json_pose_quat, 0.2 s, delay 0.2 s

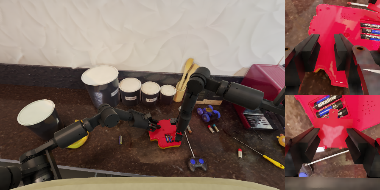R 494 -185 66, 1 1 -100, 96 -29 0, 41. L 574 -83 48, 24 -72 -65, -95 -31 0, 22. Base. Camera 115 1 710, 73 0 -68, 0 -100 0
{"right": {"position": [0.494, -0.185, 0.066], "rotation": [0.002, -0.803, -0.597, -0.005], "gripper": 0.041}, "left": {"position": [0.574, -0.083, 0.048], "rotation": [0.245, 0.736, -0.532, 0.338], "gripper": 0.022}, "base": [0.000, 0.000, 0.000]}

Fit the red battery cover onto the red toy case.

{"right": {"position": [0.497, -0.168, 0.066], "rotation": [0.001, -0.723, -0.691, -0.002], "gripper": 0.037}, "left": {"position": [0.574, -0.083, 0.047], "gripper": 0.021}}
